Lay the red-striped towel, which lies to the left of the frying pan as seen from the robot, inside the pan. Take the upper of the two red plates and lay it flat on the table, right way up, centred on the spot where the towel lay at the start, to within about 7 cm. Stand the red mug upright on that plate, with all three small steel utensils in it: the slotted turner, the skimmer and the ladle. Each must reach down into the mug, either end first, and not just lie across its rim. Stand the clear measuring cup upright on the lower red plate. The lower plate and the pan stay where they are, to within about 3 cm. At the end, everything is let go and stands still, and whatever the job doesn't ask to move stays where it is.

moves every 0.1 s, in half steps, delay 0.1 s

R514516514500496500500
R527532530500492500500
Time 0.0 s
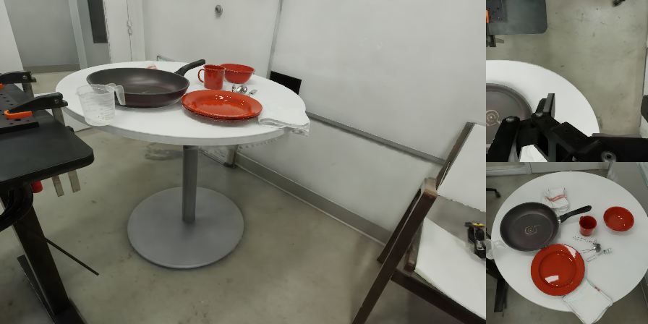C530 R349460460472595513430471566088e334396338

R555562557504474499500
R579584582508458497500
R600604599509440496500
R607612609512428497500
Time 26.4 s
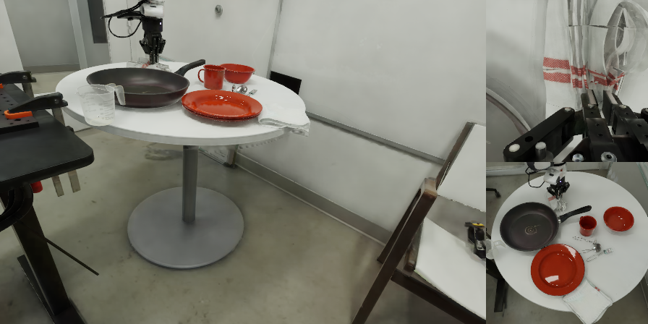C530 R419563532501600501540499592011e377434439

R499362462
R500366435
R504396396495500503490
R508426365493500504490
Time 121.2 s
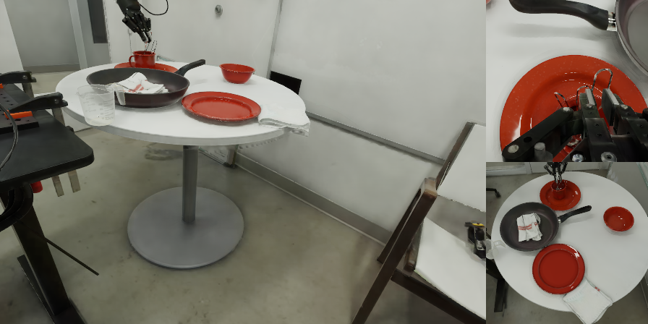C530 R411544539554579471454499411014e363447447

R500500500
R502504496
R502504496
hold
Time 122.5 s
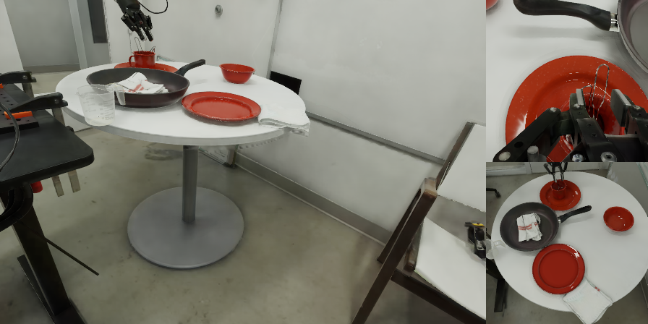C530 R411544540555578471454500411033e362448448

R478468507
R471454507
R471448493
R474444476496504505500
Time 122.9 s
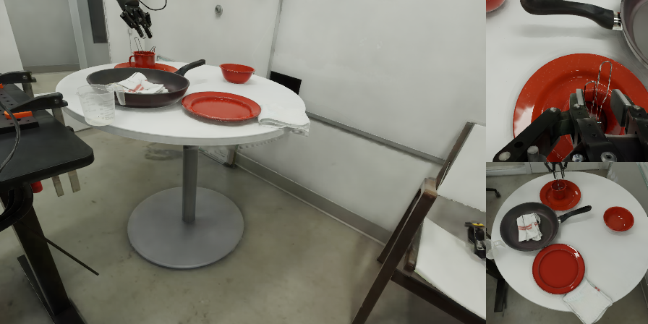C530 R409540543556579474455502411033e362446447

R490444432496508508500
R504444391493514512500
R517444343494518516500
R526444313496522519500
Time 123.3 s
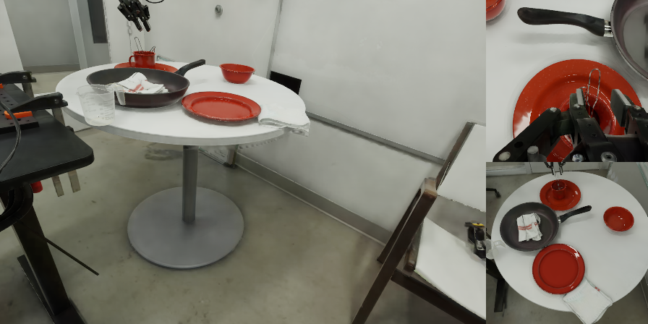C530 R409534538554579471452501412033e362440445

R527446294500524522500
R525450283503524522500
R517456279506526523500
R512460277508528523500
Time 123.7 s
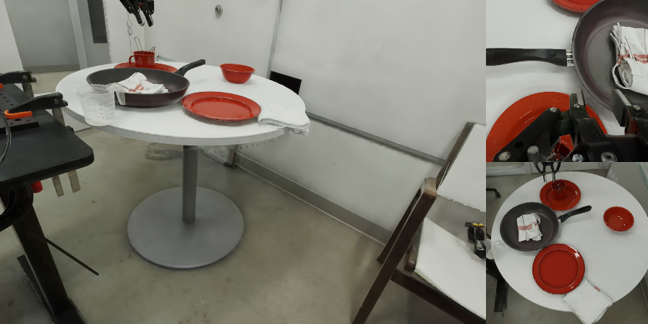C530 R418527515544582464441496419033e367420433

R507470278517534525500
R507478281522538526500
R504492280532550529500
R499502284539558529500
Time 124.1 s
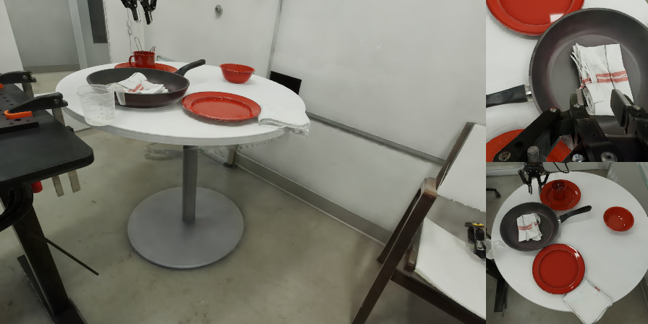C530 R424524488528588463428493431033e371404415

R496510286541560525500
R492514291541560521500
R485520295537556516500
R481528303533554514500
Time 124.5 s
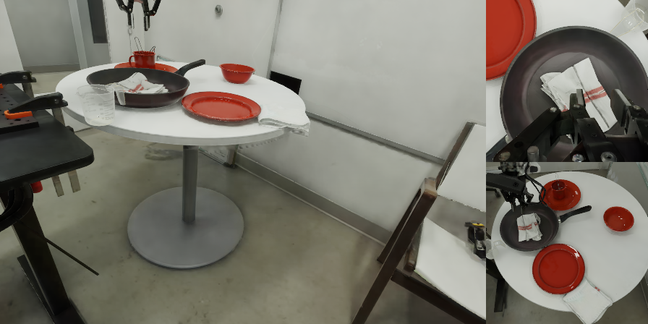C530 R430526459507596474410494456033e371394396

R479536312531550510500
R479542321530546509500
R478544341527540508500
R475544360525534505500
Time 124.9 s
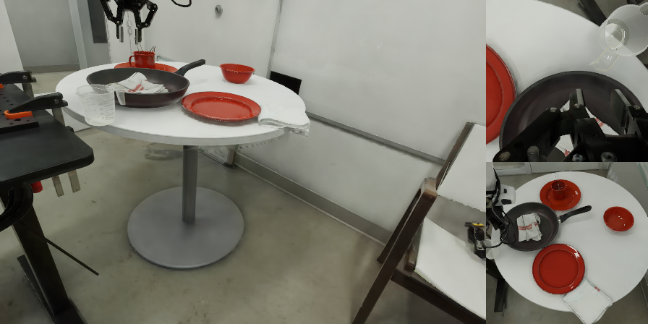C530 R432533432497599486402494483033e369390382

R477542390522526504500
R477542412518520502500
R475536442514512503500
R477534462510506501500
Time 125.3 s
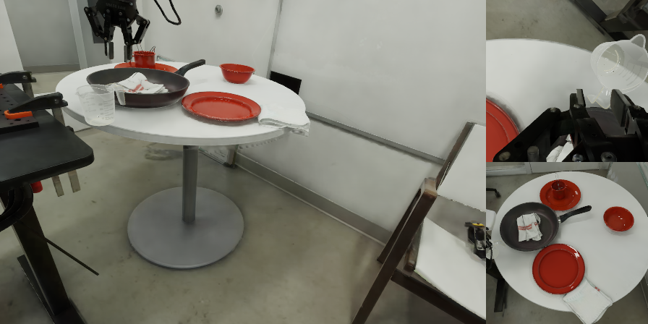C530 R432540415493600496400493499033e369389376

R479524480507500500500
R484516487
R485512488
R486508490
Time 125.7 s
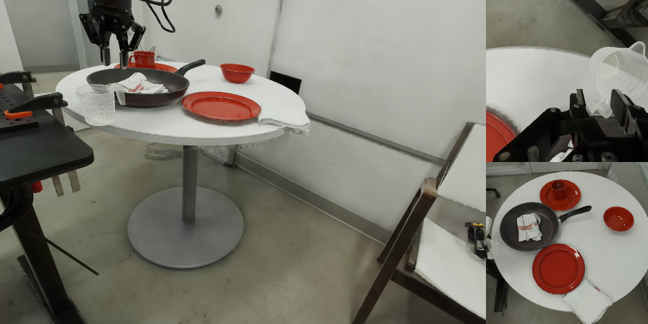C530 R431542413493600499400493502033e370389377

R484506491
R484506491
R487504492
R491502494
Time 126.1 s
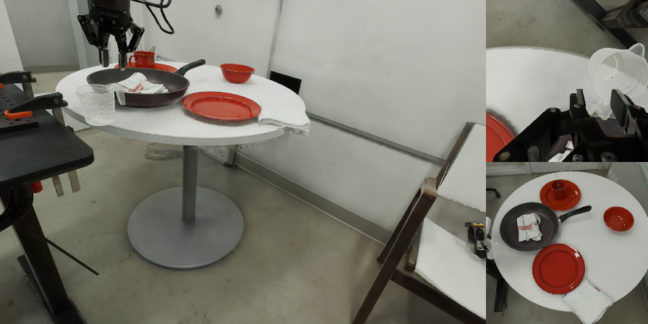C530 R430543412493600499400493501033e370389377

R495498496
R497496499
R499496503
R499494503
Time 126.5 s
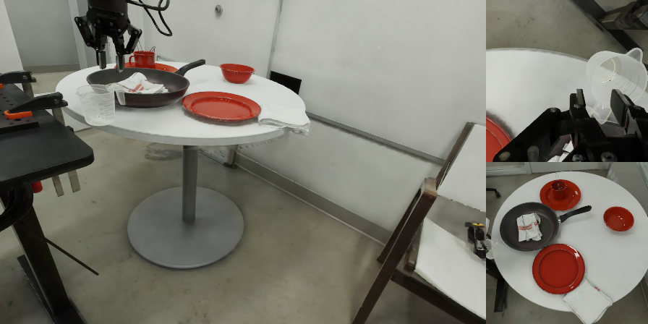C530 R429544411493600499400493500033e370389376

R498496504
R498496504
hold
hold
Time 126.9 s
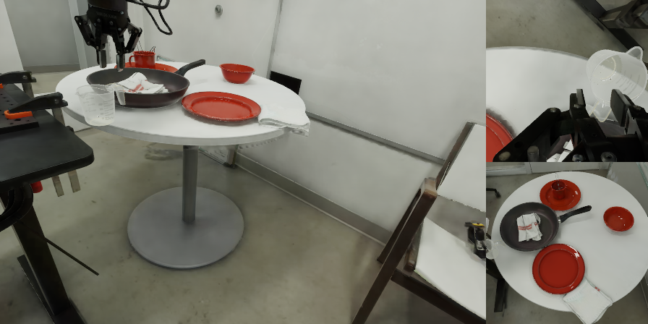C530 R429543412493600500400493500033e370389376

hold
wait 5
R499522498
R498544497
R498566497
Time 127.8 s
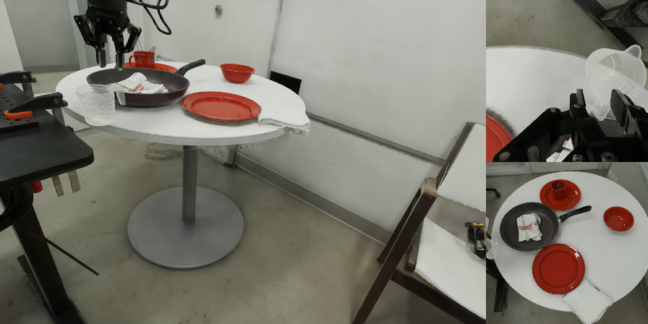C530 R429543412493600501400493501033e370389377

R501586494
R504590495
R507588496494496499500
R512574497493496497500
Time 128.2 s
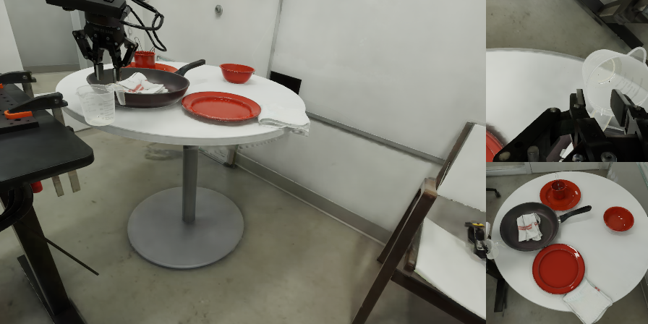C530 R426554412492600502400492502033e376392386

R518560498494496499500
R521542498
R521528498
R520518501
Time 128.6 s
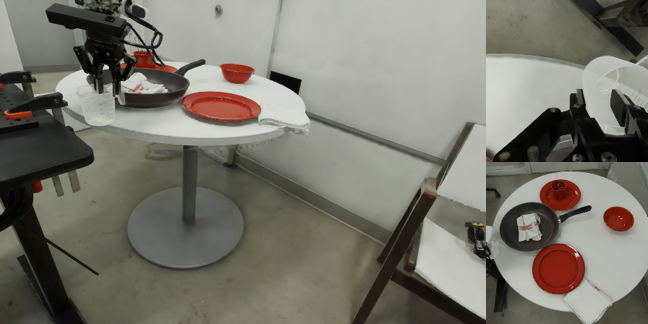C530 R426559411491600501400491502033e381395392

R518512502
R516510502
R516510502
R513510501
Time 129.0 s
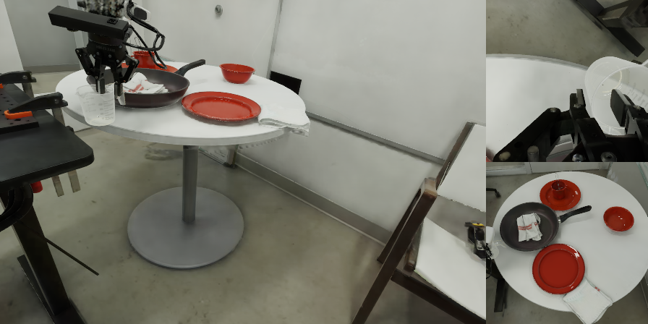C530 R426560411492600500400492501033e382396393

R510508501
R504506499
hold
hold
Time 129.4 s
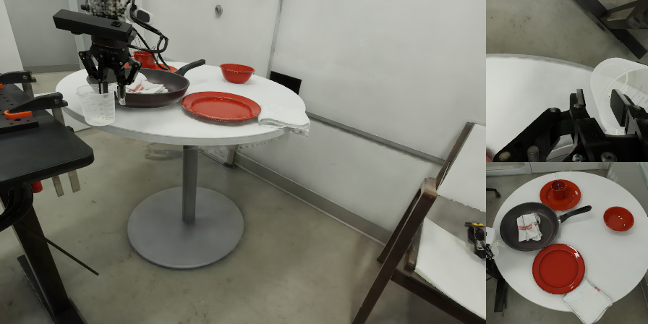C530 R428561411492600500400492500033e383397395

hold
hold
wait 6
R498496501502500499468
R498494501502500499468
